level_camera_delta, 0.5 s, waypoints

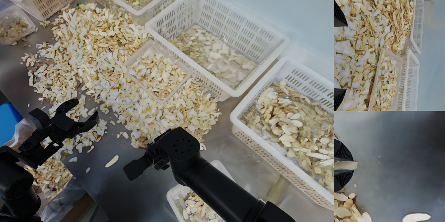R -45 742 87, -14 98 -10, -60 0 80, 14. L -294 629 292, 49 29 82, 86 -2 -51, 94. Camera 815, 0 92 39, 100 0 0

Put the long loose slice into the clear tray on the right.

R546498477499497497498
